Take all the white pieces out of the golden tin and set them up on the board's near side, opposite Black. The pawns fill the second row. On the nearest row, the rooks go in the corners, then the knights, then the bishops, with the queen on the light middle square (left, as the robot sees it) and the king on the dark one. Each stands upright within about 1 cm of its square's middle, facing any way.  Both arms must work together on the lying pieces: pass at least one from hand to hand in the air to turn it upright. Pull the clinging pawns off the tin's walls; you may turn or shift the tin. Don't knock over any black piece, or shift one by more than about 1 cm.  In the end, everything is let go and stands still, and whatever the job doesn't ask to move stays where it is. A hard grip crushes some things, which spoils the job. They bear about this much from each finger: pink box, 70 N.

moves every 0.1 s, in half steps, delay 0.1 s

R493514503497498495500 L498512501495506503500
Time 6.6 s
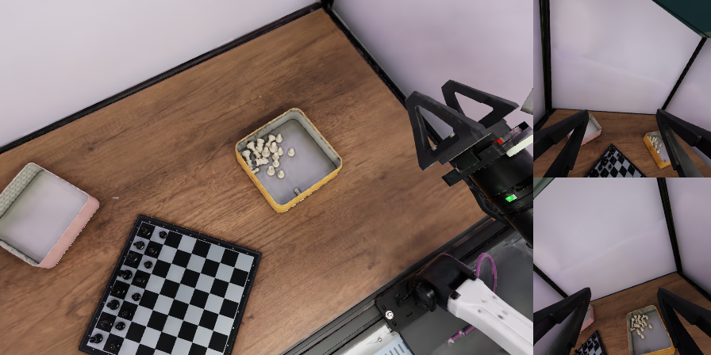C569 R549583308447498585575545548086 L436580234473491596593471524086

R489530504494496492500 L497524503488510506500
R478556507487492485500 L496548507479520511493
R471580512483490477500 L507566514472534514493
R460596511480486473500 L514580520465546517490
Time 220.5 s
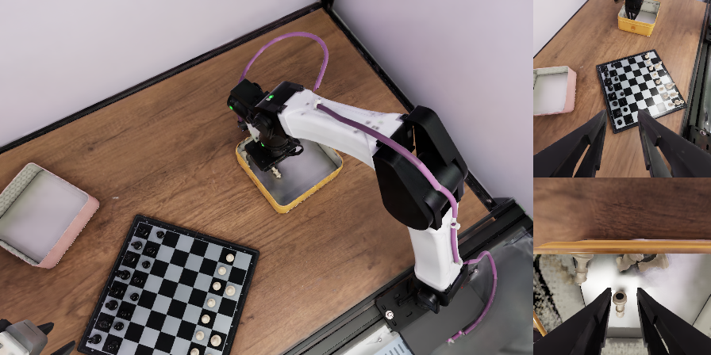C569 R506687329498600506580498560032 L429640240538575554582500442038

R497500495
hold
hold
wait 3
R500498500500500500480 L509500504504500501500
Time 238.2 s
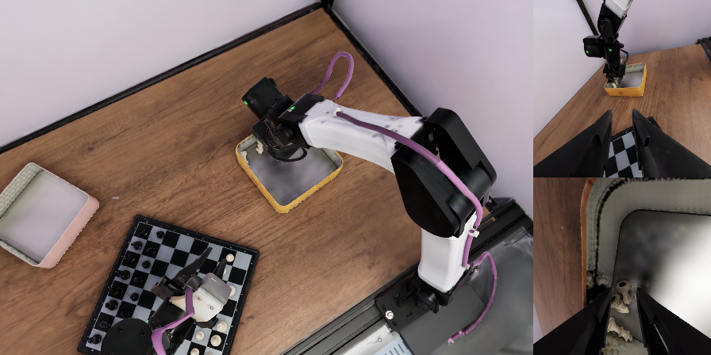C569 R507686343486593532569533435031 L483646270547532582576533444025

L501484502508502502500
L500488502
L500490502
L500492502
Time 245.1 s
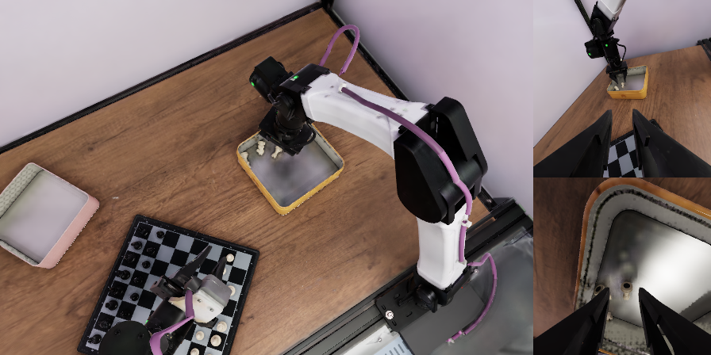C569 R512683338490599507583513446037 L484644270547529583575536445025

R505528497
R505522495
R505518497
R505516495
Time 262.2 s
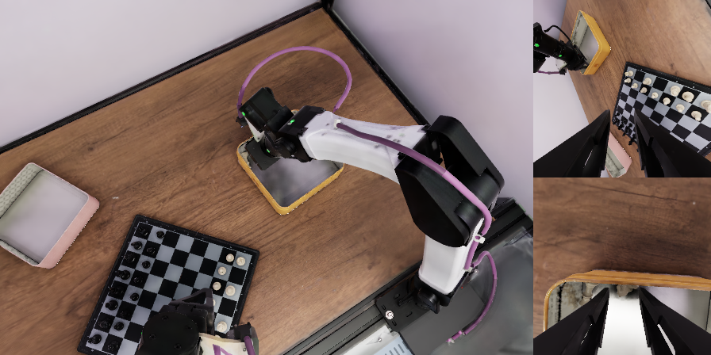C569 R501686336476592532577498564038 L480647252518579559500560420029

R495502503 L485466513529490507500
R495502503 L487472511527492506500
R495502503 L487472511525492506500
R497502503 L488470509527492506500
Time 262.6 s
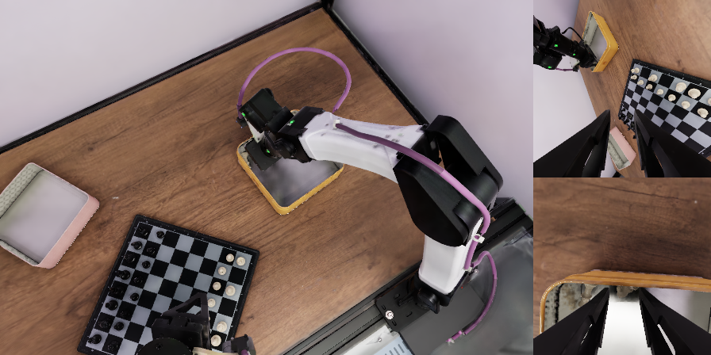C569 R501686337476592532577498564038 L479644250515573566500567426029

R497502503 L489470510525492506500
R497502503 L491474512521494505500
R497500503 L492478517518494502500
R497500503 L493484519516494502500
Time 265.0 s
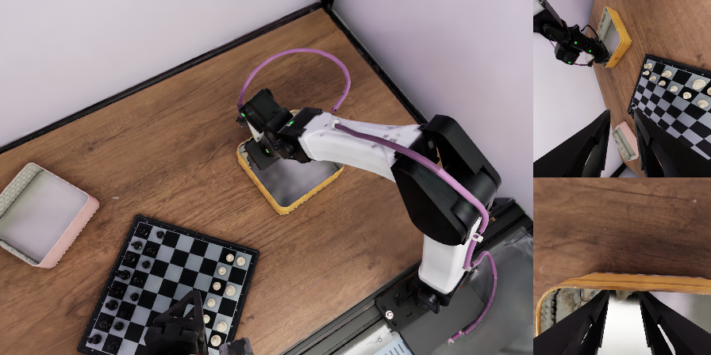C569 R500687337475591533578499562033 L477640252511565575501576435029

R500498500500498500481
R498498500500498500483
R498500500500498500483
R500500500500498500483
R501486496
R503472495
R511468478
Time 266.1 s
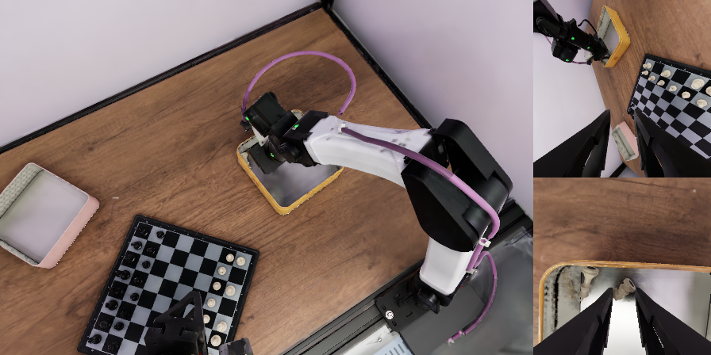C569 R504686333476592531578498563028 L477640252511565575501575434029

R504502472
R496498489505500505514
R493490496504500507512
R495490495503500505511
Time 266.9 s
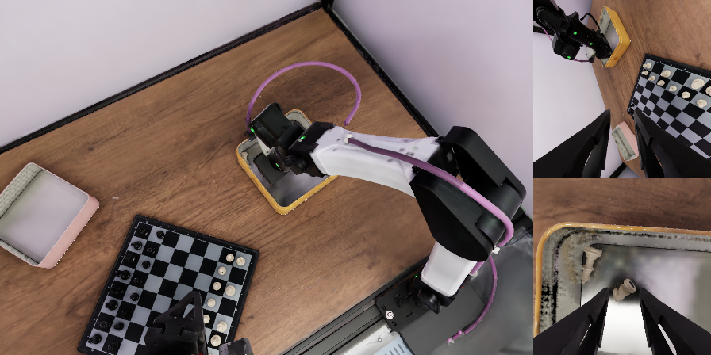C569 R505687329476592531577498564039 L477640252511565575501575434029

R500454490
R503446495495512503500
R507448497489522502500
R505460505482534500500
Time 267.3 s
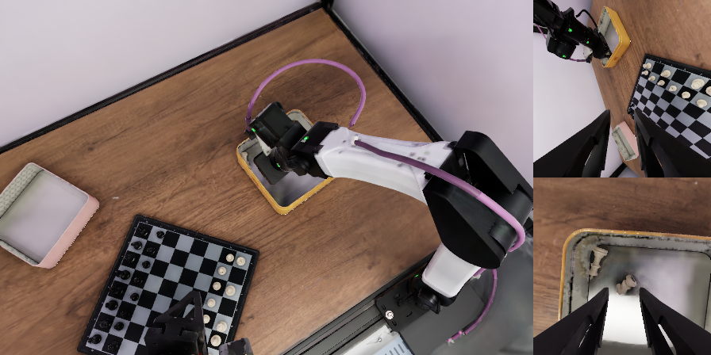C569 R505683328475592532577499564039 L477640252511565575501575434029

R504470509477540501500
R508482510473546500500
R515500508468548497500
R518514504464550496500
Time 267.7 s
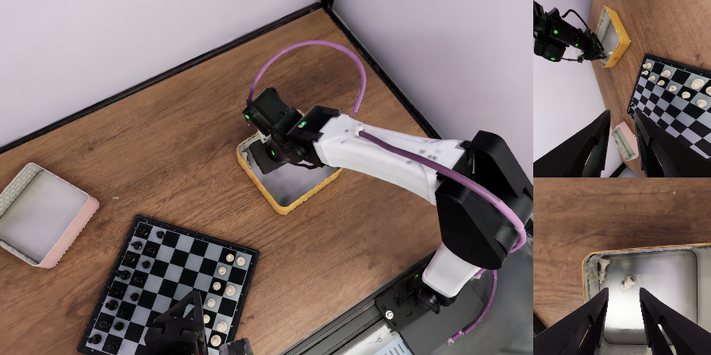C569 R503676330477592530586505551039 L477640252511565575501575434029

R521518505464552496500
R521514505464552496500
R517510506466552496500
R515508506464552498500
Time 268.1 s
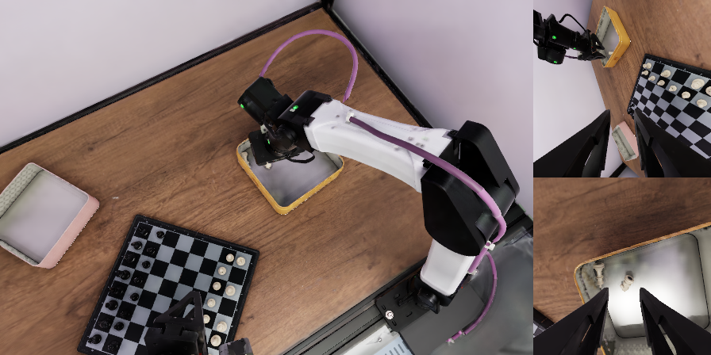C569 R504676331482596522595511530039 L477640252511565575501575434029

R518510504464552498500
R518510502466548496500
R518512500468544495500
R517512498475532494500
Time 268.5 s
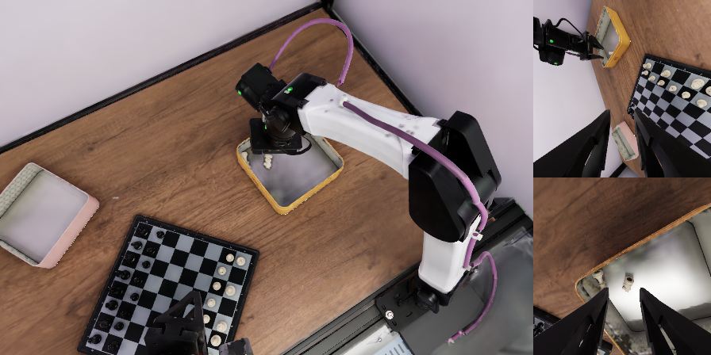C569 R504676333485598514599514507039 L477640252511565575501575434029

R515512495481520495500
R515510495485512494500
R513508497489508495500
R510508500491508496500
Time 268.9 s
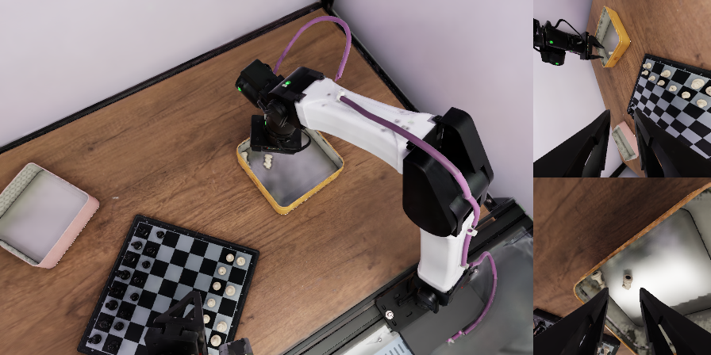C569 R505676333486599510599514498039 L477640252511565575501575434029

R510510500493506496500
R510508502493506496500
R508506500495502497500
hold
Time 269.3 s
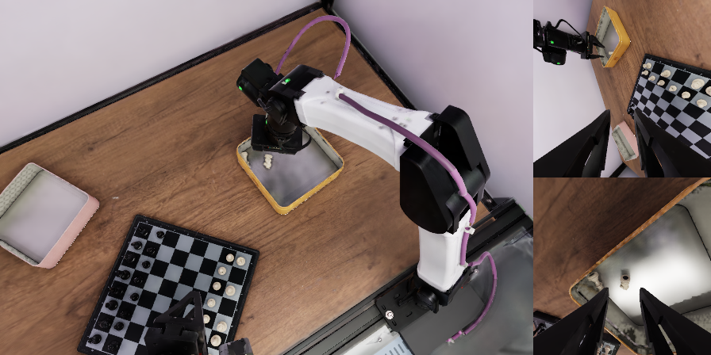C569 R506677333488599507599512495039 L477640252511565575501575434029

hold
hold
hold
hold
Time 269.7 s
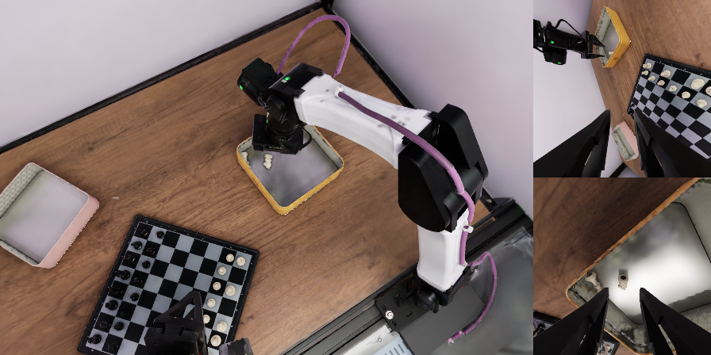C569 R507678333489599506599512495039 L477640252511565575501575434029

hold
R494514501502504500500
R492524500502506500500
R492528500502508500500
R494532501502506500500
R496536499
R499536498
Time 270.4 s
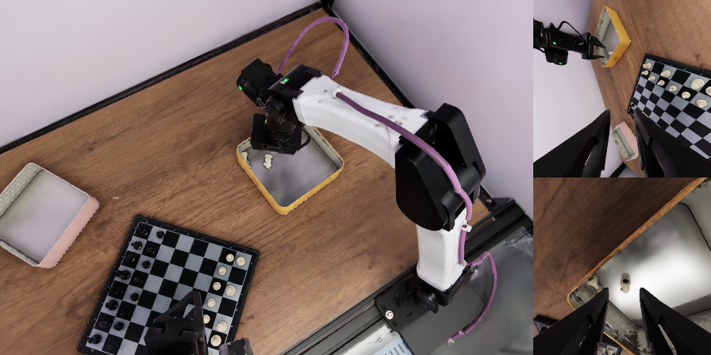C569 R506679334488599507599513492039 L477640252511565575501575434029

R497536495
R499534496
R499534496
R499532496
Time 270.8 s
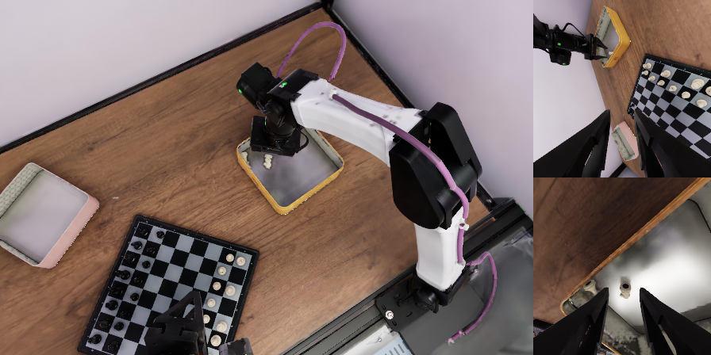C569 R506682334488599507599513491039 L477640252511565575501575434029

R501534496
R501528496
R501524496
R503520495
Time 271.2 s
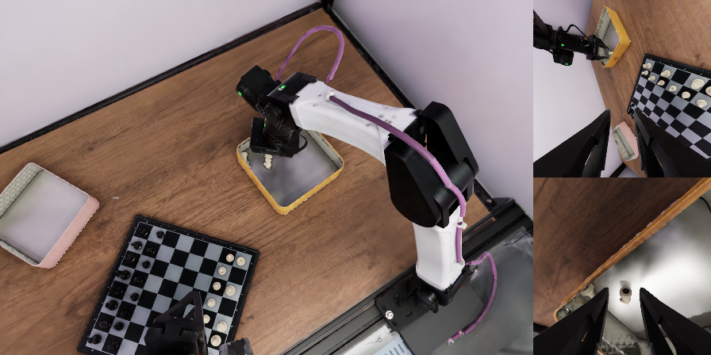C569 R505684335488599507599513491039 L477640252511565575501575434029

R503518495
R503516495
R504516493
R503514495
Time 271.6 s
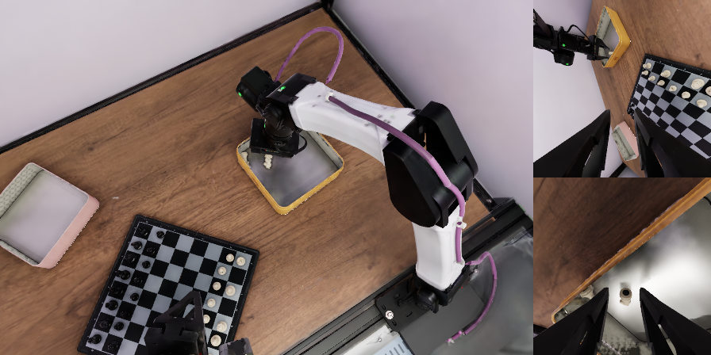C569 R505685335488599507599513491039 L477640252511565575501575434029

R501510496
R498504500
hold
hold
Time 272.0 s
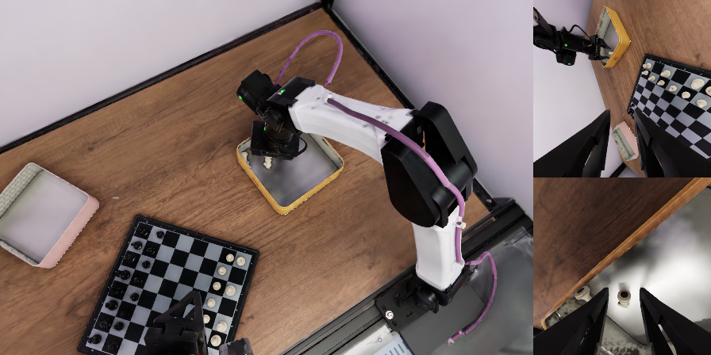C569 R505686334488599507599513491039 L477640252511565575501575434029

hold
hold
hold
R502500499498500500471 L501500502
R500500498498500500471 L503502503
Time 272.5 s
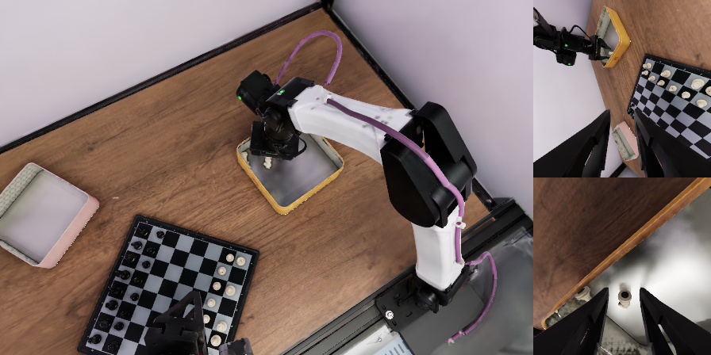C569 R505686334488599507599513491034 L477640252511565575501575434029

R503482497498500500481 L505502505
R507462497498500500494 L506502508
R507432496500500500494 L508500508
R506402499500500500494 L512498511
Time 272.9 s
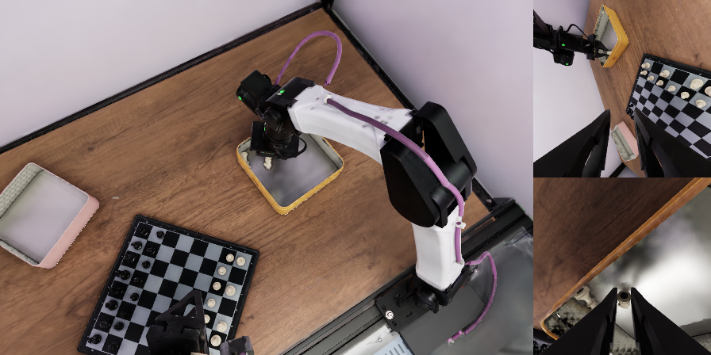C569 R506686333489599506599512491017 L477641252511566574501574433029

R501398504503500503504 L512496511
R493388486498500508500 L512496511
R493390461490502508500 L511494513
R491396449486502509500 L512494511
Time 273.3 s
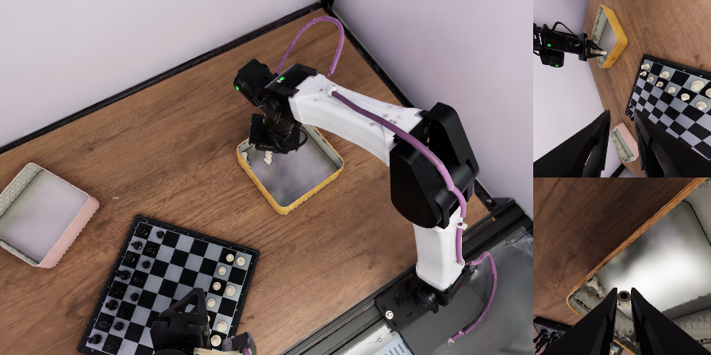C569 R506678333490599505599510491017 L478642253511567574501574433029

R480406429479502511500 L513496513
R475420412472502514500 L513494513
R473430405470504515500 L513494515
R470434401467504517500 L515494516
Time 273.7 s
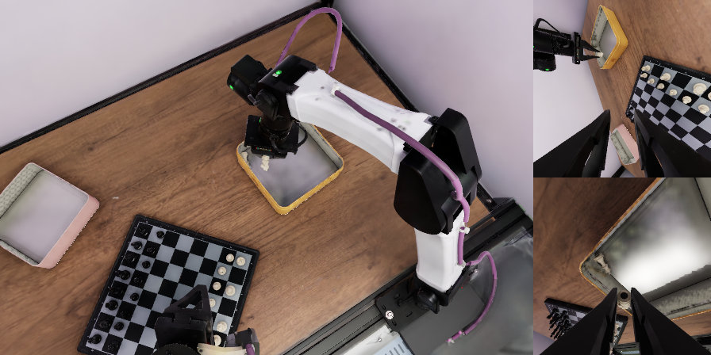C569 R503671325489599495599510489017 L479643254511567573501574432029

R468432400467506519500 L514494518
R469434404467506519500 L516492518506500499500
R470434401465508518500 L514492518506500499500
R471436397463508518500 L516490518506500499500
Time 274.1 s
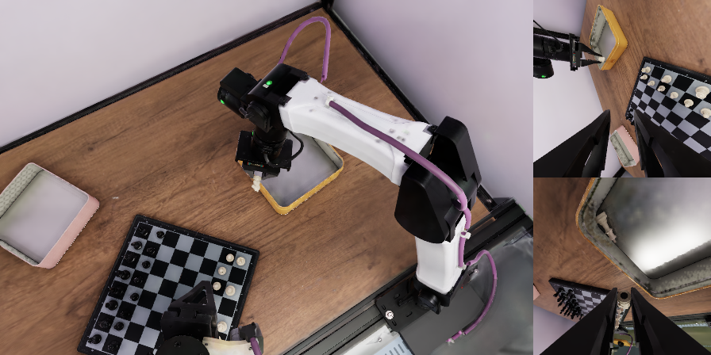C569 R498668312485597481598513486017 L481645256511568573500573432029

R472438399463506518500 L514488518507500497500
R474440393461506518500 L514486518507500497500
R474442393459506517500 L514484518509500498500
R475444396459506515500 L514482518509500498500
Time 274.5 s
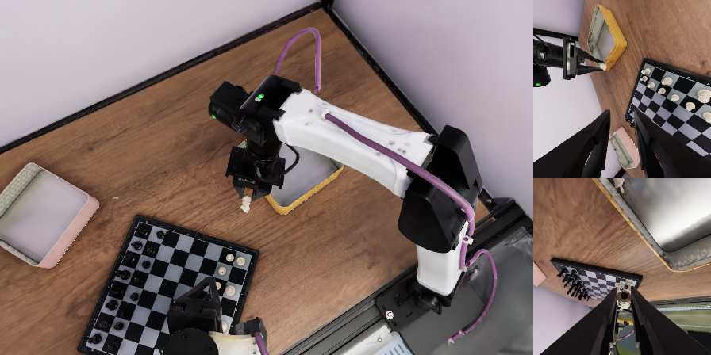C569 R494665299479592467597515482017 L482646257510568572500573432029

R473442397459506515500 L514482518509502498500
R476442402461506516500 L512482517509500498500
R478442411463508516500 L513480515507500497500
R478442425469506517500 L513480515507500497500
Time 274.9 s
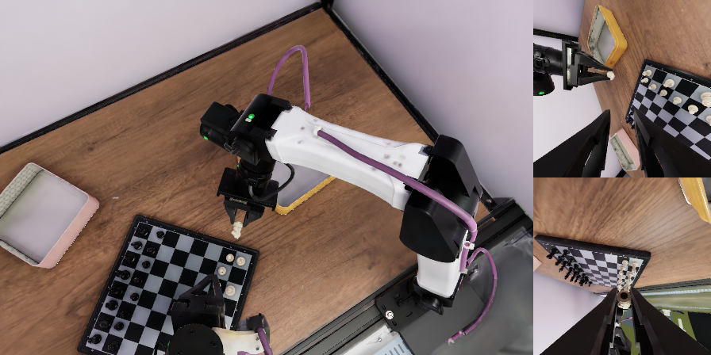C569 R490663286477585453596514478017 L483647258510568573500573432029

R477442439473506518500 L511480513507502497500
R479446450477506517500 L511476513509502496500
R483450457480504516500 L511472513509502496500
R486452462482504514500 L511474513509502496500
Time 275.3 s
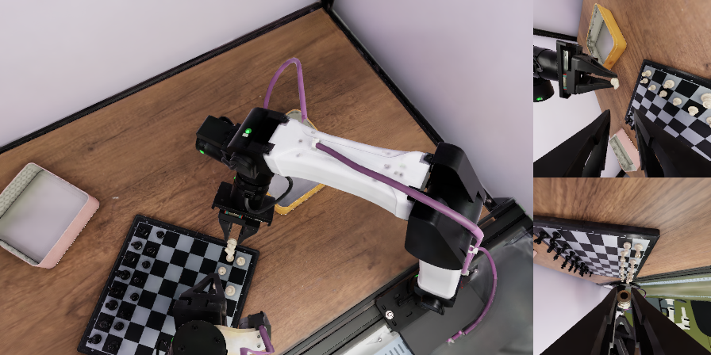C569 R488661278473579445596514474017 L483648259510568572500573431029

R487452466484502515500 L511476513509502498500
R489452467486502515500 L511476513509502498500
R491452467486502515500 L512478511507500497500
R491452467487502513500 L510480511507500497500
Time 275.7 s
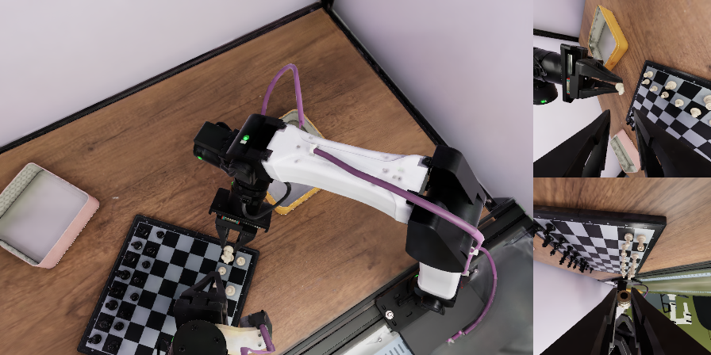C569 R486660274472576441595514472017 L483647259510568573500573432029

R492452473489502514500 L508478510507500497500
R492454480491502514500 L506480510507500497500
R495456485493500513500 L504484507
R497456487493500513500 L501492504
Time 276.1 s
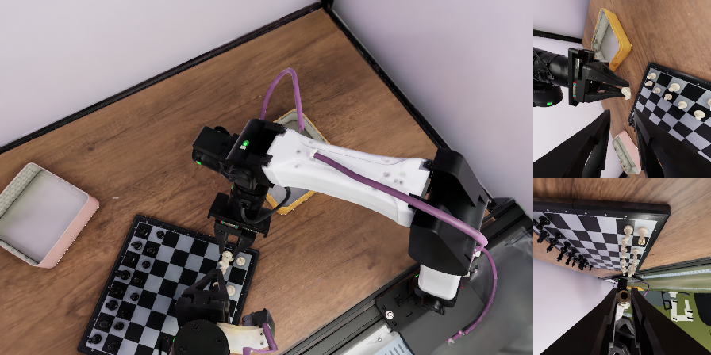C569 R486660272471574440595513471017 L484645260511566575500575434029

R497456487493500513500
R497456487493500513500
R496460489495500511500
R497472493496500507500
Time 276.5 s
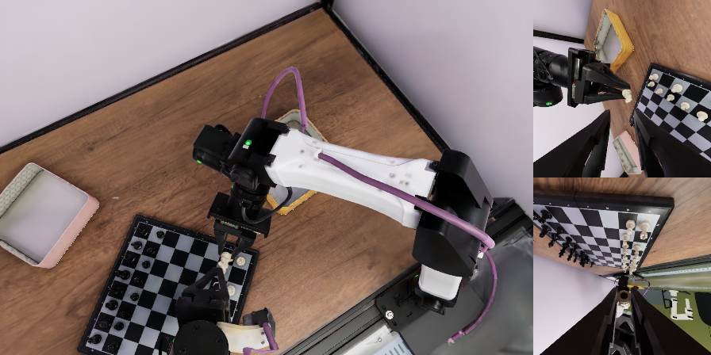C569 R485657271469573439594516471017 L485645261511565575501576434029

R499488496
hold
R500504502
R500506502
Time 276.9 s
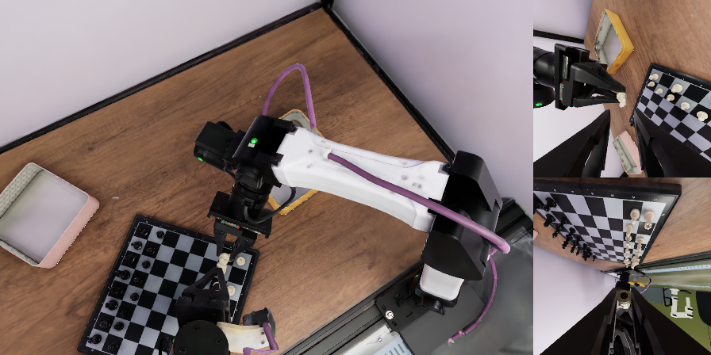C569 R485654271466571438594519470017 L485645261511565575501576434029

R500506502
R500506502
R500506502
R500504502
R500504502
R500504502
R500504502
R500504502
R500506502
R501506502
R502506500
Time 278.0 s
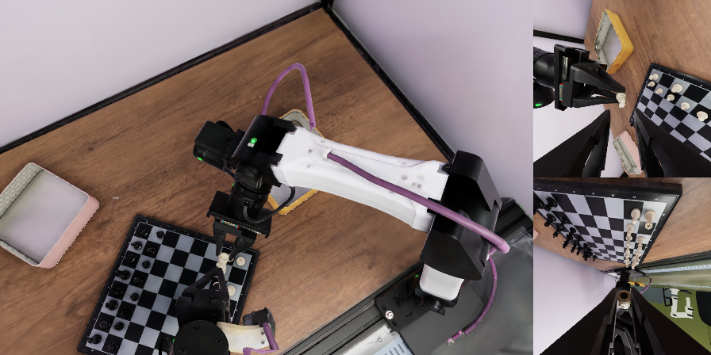C569 R485654271466571438594518470017 L485645261511565575501576434029

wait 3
L500508508
L498514516
L499518522
L501516523
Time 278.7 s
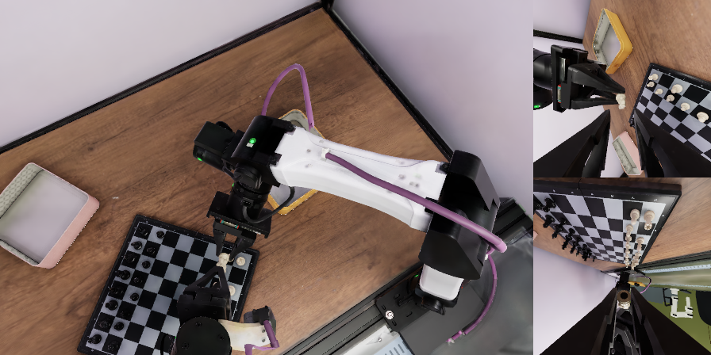C569 R485654271467571438594518470017 L485646262511566575500575434029

L501512521
L503508513
L503510513
L504512511
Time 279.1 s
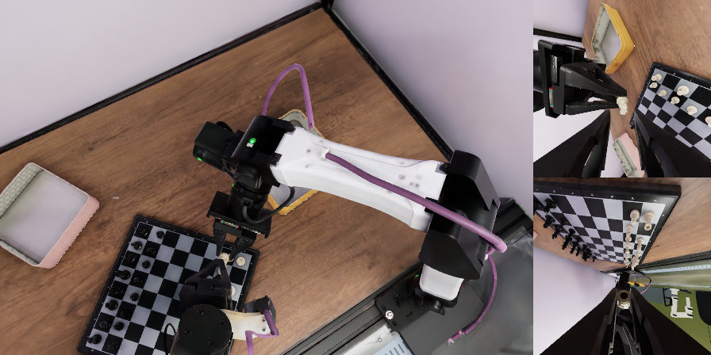C569 R485654271467571438594518470017 L485648264510565575500575434029

L503516513
L501516513
L500512508
L501510504
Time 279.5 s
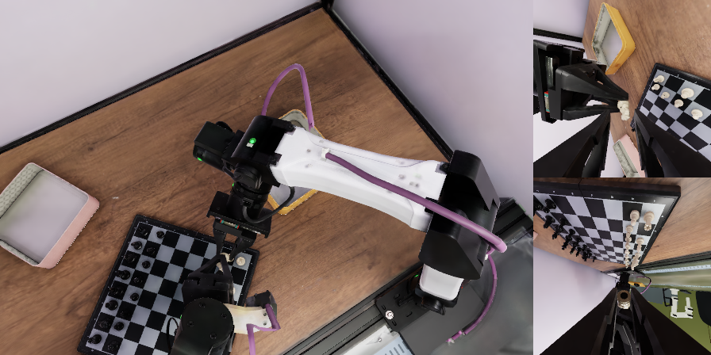C569 R485654271467571438594518470017 L485649266510565575500575434029

L500508500
L500508498
L499510498
L499510498
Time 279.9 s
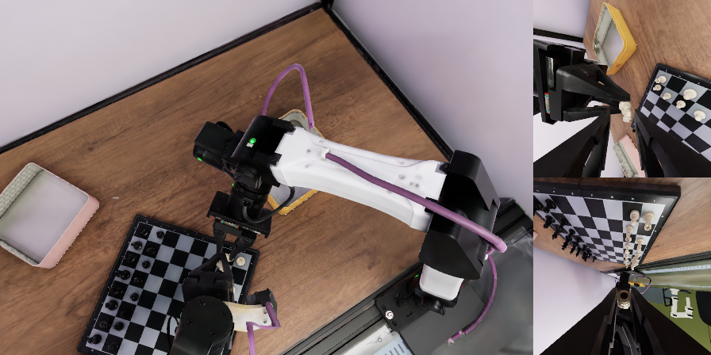C569 R485654271467571438594518470017 L485649267511565576501576435029

L499510496
L499512496
L499512494
L499510496
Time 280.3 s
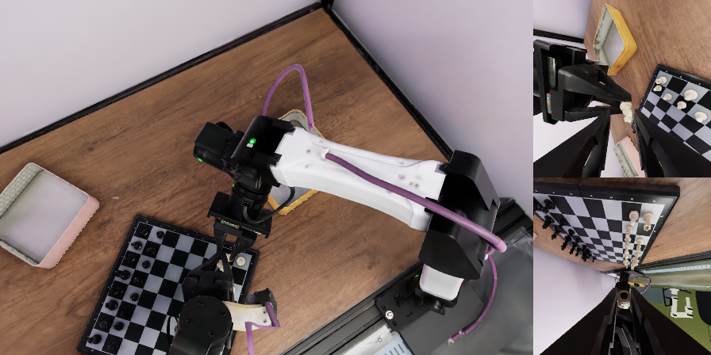C569 R485654271467571438594518470017 L485649267511564576501576435029

L499504498
hold
hold
L500500500498500501476
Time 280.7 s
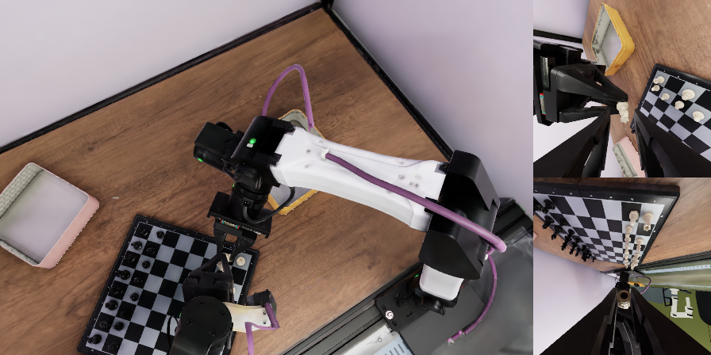C569 R485654271467571438594518470017 L485650267511565575500576435029

L500500500500500502476
L500500500500500502485
L500496502
L500496502
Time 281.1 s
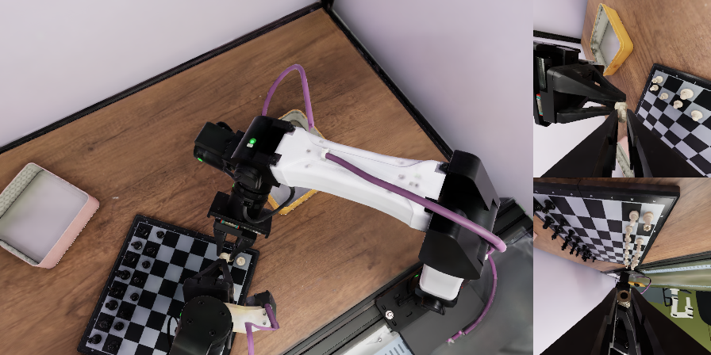C569 R485654271467571438594517470017 L485650266511566575500575434010

hold
R500498500500500500517
R500498500500500500517
R500498500500500500513
hold
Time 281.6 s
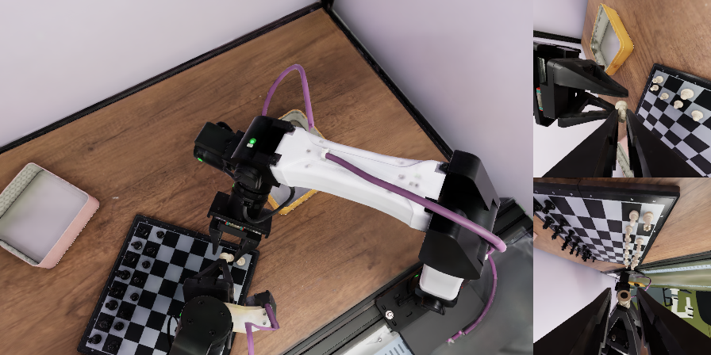C569 R485654271467571438594517470032 L485650266511566575499575434009

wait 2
R507484512
R513470526
R526460539511490507500
R531456550520482511500
R538472548528472513500
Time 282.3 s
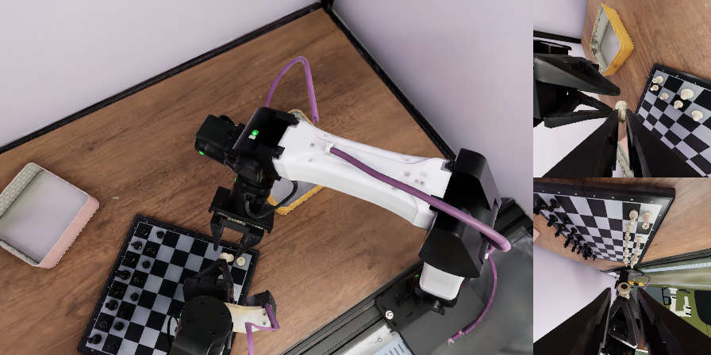C569 R486651273467572439594519472032 L485650266511566575499575434009

R543484537534466514500
R540492530538462515500
R541492528541460518500
R540486532543460520500
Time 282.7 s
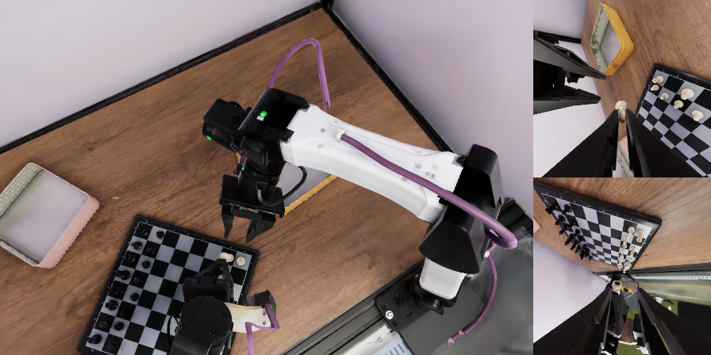C569 R491650278471578444596527489032 L485650267511565575499575434009

R539484534544462523500
R541490534543462520500
R542498532543462518500
R535498535543460520500 L498496491496498499500
